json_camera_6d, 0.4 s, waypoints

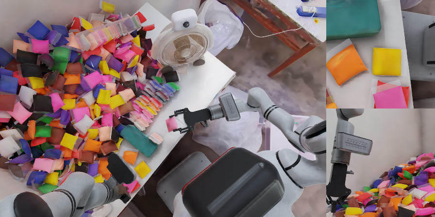R 45 55 729, -96 26 -3, -26 -93 24, 48. L -137 296 702, 16 33 93, 68 65 -35, 0. Camera 849, 0 -26 -97
{"right": {"position": [0.045, 0.055, 0.729], "rotation": [-0.035, -0.243, -0.969, -0.262, -0.934, 0.243], "gripper": 0.048}, "left": {"position": [-0.137, 0.296, 0.702], "rotation": [0.715, -0.688, 0.122, 0.680, 0.645, -0.347], "gripper": 0.000}}

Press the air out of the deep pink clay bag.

{"right": {"position": [0.045, 0.055, 0.730], "rotation": [-0.035, -0.243, -0.969, -0.262, -0.934, 0.244], "gripper": 0.028}, "left": {"position": [-0.145, 0.310, 0.703], "rotation": [0.497, -0.741, 0.451, 0.859, 0.493, -0.138], "gripper": 0.000}}
